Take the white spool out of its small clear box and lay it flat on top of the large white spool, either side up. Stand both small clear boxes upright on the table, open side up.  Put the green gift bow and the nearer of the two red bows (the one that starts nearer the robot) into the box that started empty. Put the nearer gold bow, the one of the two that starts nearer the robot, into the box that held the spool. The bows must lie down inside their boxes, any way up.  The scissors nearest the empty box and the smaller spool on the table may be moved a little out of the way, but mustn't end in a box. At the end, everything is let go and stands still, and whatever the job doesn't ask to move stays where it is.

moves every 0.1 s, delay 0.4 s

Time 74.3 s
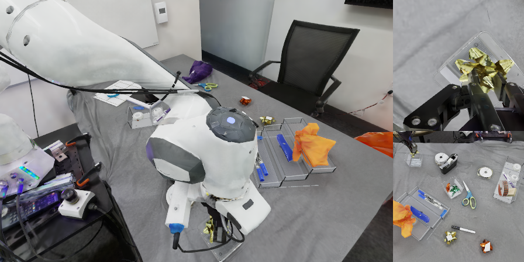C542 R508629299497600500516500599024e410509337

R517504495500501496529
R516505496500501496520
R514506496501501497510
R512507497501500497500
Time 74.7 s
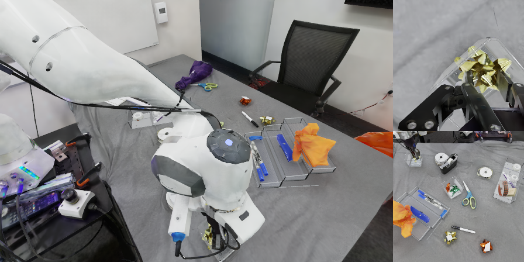C542 R507638299496600500516501599041e413513336

R509507497
R506505497
R503502498
hold
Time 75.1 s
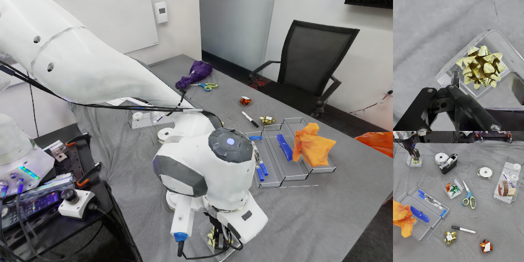C542 R510638298498600499516501599066e413514336

R500498501
R499498502
R498490502
R497481501
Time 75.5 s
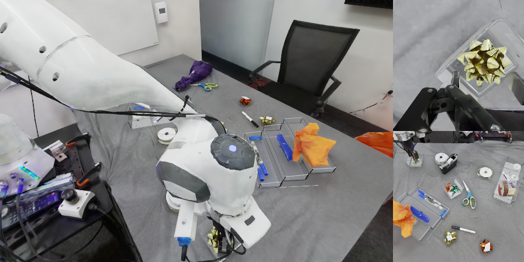C542 R512640297499600500517500599066e414517335

R497460501
R495440501
R492429502
R489425502
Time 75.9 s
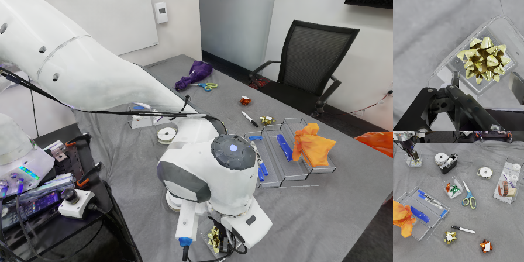C542 R513639297500600500516500599066e414516335

R486440502500500503500
R484457501500500504500
R483477501499500504500
R483491501499500504500
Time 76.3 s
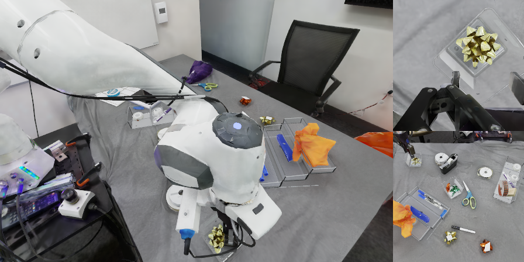C542 R515625297503600500516499599066e411511336

R484498500499500504500
R483499500499500505500
R484499500499500504500
R485498500499500504500
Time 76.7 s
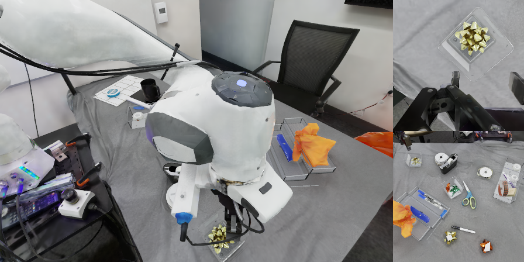C542 R516612297503600501516499599066e408505337

R487497500499500503500
R490496501499500503500
R493496501
R497497502
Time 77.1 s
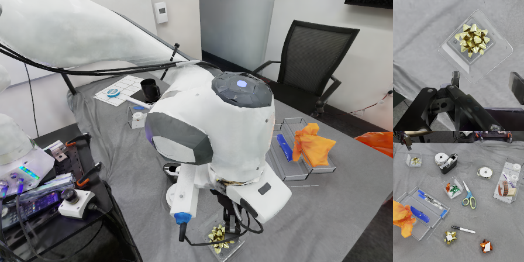C542 R515612297502600501516498599066e408505337

hold
hold
R501502499
R501502499
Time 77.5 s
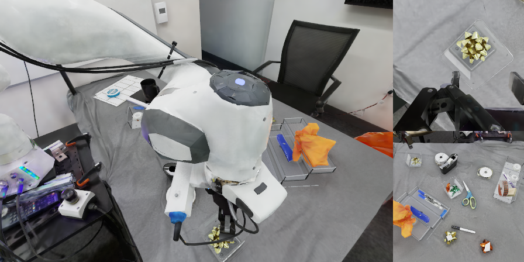C542 R512612297499600501516499599066e407503337

R502501499
R502501499
R502501499
R502501499
R502501499
R502501499
R502501499
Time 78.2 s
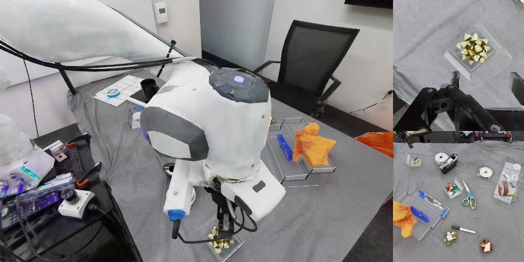C542 R511611298499600500516500599066e407503338

R502501499
R502501499
R502501500
R502501500
R502501499
R502501500
R502501499
R502501499
R503500499
R503500499
R502500499
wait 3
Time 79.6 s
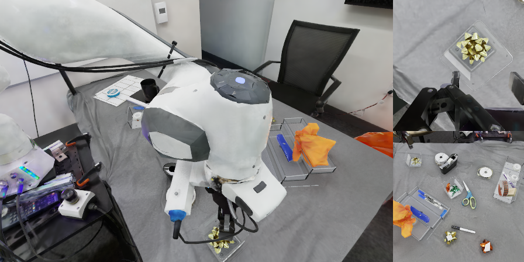C542 R512612297499600500516500599066e407503338

done
